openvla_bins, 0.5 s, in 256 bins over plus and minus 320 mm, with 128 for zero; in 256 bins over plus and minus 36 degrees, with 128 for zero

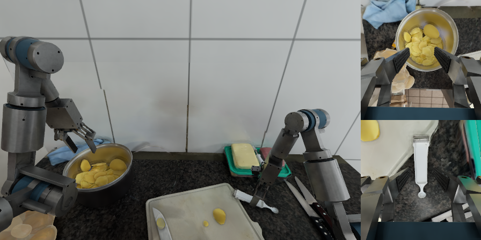R 289 302 670, -9 83 54, 50 -43 75, 57. L -344 106 615, 0 71 70, 100 0 0, 60. Base. Camera 630, 0 -87 -50

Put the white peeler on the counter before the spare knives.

127 130 129 128 128 129 153 128 128 128 128 128 128 162 128 128 128
